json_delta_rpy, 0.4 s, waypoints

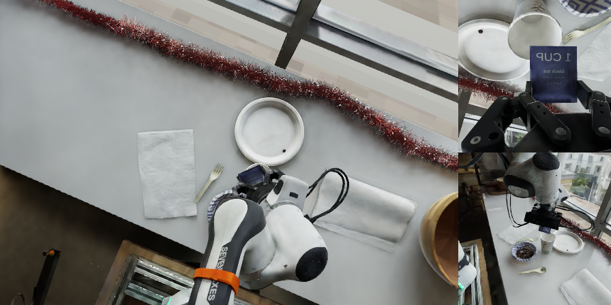R 461 -6 196, 34 40 -85, -71 70 4, 63. Camera 424 49 1065, 8 2 -100, 37 -93 1

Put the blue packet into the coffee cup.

{"arm": {"position": {"x": 4.6, "y": -16.7, "z": 8.5}, "rotation": {"roll": 7.3, "pitch": -10.1, "yaw": -3.0}, "grip": 0.27}}
